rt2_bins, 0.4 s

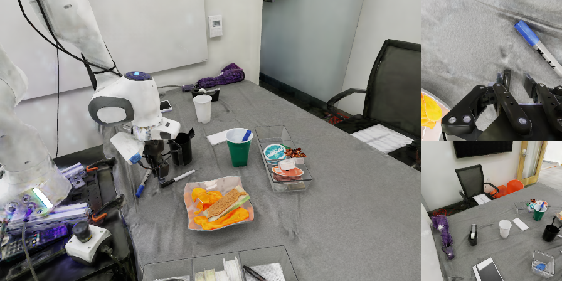R 331 -88 54, -3 1 -100, -17 99 1, 34. Camera 242 -737 606, 33 76 -56, 90 -44 -6

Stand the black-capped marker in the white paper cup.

0 128 127 129 128 129 127 151
